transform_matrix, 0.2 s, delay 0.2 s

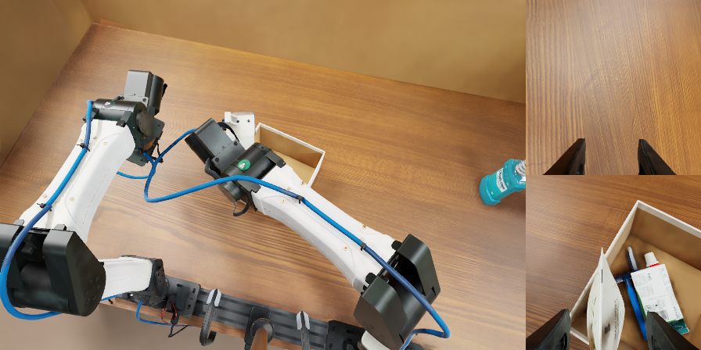R 292 110 198, 60 14 -79, 28 -96 4, 47. L 281 351 169, 23 43 -87, 97 -13 19, 34. Camera -19 -14 832, 40 11 -91, 25 -97 0
right matrix: 0.749 0.276 0.602 0.292 0.241 -0.960 0.141 0.110 0.617 0.039 -0.786 0.198; gripper: 0.047
left matrix: 0.033 0.972 0.235 0.281 0.891 -0.135 0.434 0.351 0.453 0.195 -0.870 0.169; gripper: 0.034

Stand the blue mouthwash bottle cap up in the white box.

right matrix: 0.744 0.277 0.608 0.286 0.222 -0.961 0.167 0.090 0.630 0.011 -0.776 0.251; gripper: 0.048
left gripper: 0.035
